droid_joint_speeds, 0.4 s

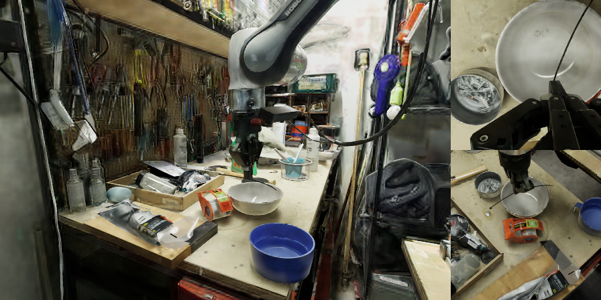R joints -7 6 0 -128 -2 136 4, 533 -66 89, -2 -3 -100, 17 98 -3, 1. Camera 304 495 273, 46 -87 -19, -89 -46 -1

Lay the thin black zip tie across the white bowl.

[-0.01, 0.03, -0.01, -0.05, 0.01, 0.09, -0.03, 1.00]
